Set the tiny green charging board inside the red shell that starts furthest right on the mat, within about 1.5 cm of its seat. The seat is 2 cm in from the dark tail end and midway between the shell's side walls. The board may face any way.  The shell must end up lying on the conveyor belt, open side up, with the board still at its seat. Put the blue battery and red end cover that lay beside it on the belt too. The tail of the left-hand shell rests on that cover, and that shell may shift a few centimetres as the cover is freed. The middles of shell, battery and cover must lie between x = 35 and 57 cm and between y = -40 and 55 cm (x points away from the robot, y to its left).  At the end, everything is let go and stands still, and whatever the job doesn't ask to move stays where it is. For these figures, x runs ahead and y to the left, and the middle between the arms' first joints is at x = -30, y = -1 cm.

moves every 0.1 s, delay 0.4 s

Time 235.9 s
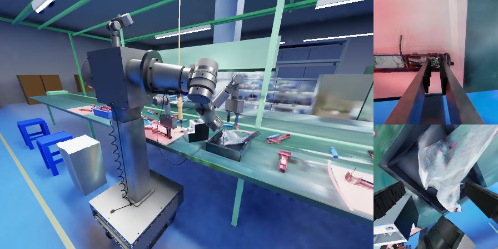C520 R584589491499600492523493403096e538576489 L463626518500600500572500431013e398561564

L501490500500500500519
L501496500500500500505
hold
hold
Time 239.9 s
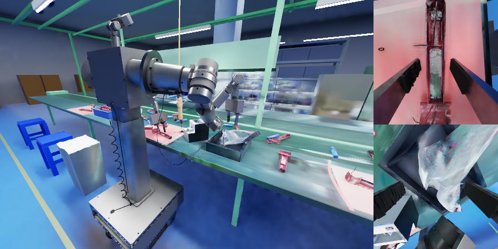C520 R584589491499600492523493403096e538576489 L448626533523595479431500427045e383544614

L500500500500500500493
hold
hold
hold
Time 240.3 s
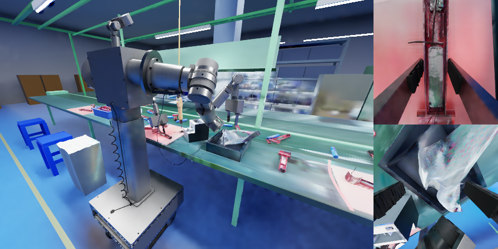C520 R584589491499600492523493403096e538576489 L448630533523595479431500427037e382548613

L500499500500500500492
L500497500500500500492
L500492499500500500492
L500487500
L500486500
L501487500e499501500
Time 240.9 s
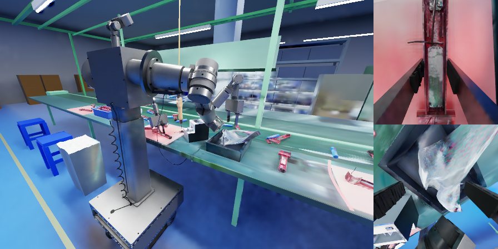C520 R584589491499600492523493403096e538576489 L448630533522595479431500427033e382548613

L501487500e499502500
L500487499
L500486500
L500487500
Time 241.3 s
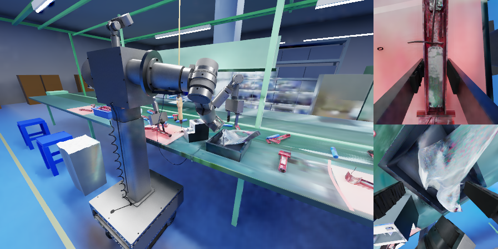C520 R584589491499600492523493403096e538576489 L447625533522595479431500427033e383546614

L501493500
hold
hold
hold
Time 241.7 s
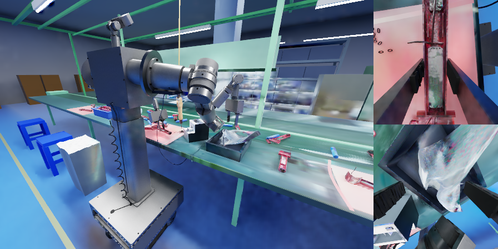C520 R584589491499600492523493403096e538576489 L447619533522595479431500427033e383545614

L507498510500496500490e497501503
L525496539499486498490e488504510
L543493578499473497490e476509520
L547492620499462497490e467512525
L535494654499454497490e457513529
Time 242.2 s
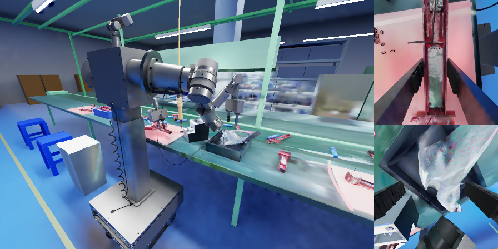C520 R584589491499600492523493403096e538576489 L448618534523595479432500427033e382544615

L508498681499448498490e451513529
L495500605499471499490e470508517
L475503607499471501490e469507514
L443507666498453502490e452509520
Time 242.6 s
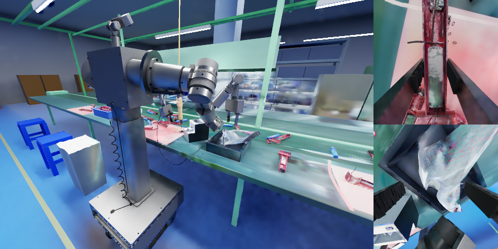C520 R584589491499600492523493403096e538576489 L466615576534594492473501404033e371547623

L457506599499472501490e468505513
L448507583499475501490e472505509
L418510614498463502490e461506511
L419509592498468502490e466503509
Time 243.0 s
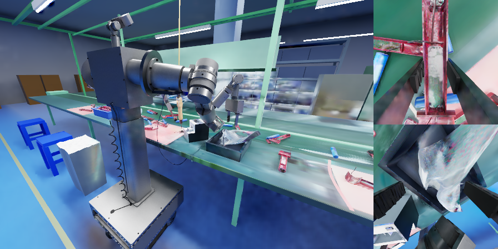C520 R584589491499600492523493403096e538576489 L459615639533594512534500406033e355552632

L449506550499482502490e480502505
L481503517499494501490e493500502
L497500502
hold
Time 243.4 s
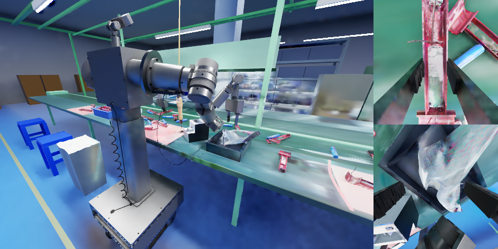C520 R584589491499600492523493403096e538576489 L430619684522595524574500433033e340554637

hold
hold
L500506500
L500512500
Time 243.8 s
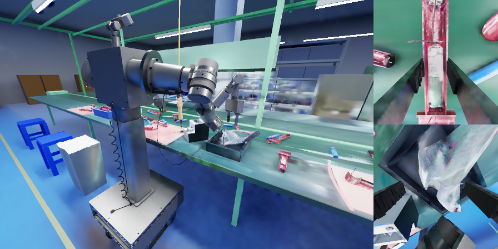C520 R584589491499600492523493403096e538576489 L421620692518595525581500441033e336554638

L500514500
L500514500
L500514499
L500514499
L500514500
L499509500
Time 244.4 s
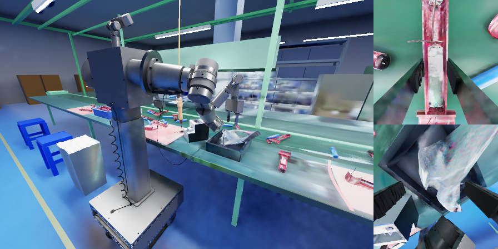C520 R584589491499600492523493403096e538576489 L421624692518595525581500441033e336555637

L499504499
L500501500500500500518
L500500500500500500518
L500494500500500500505
